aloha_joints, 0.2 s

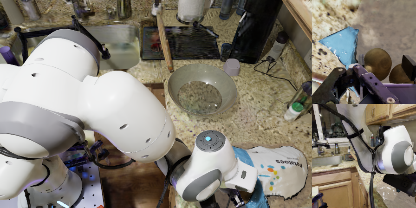R joints -30 19 5 -133 -43 174 16, 563 -222 55, 33 -23 -91, 3 97 -23, 62. Camera 251 -358 863, 17 57 -80, 96 -29 0
[-0.521, 0.331, 0.079, -2.315, -0.756, 3.044, 0.287, 0.70]

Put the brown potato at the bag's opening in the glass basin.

[-0.468, 0.406, 0.018, -2.251, -0.815, 3.080, 0.343, 0.71]
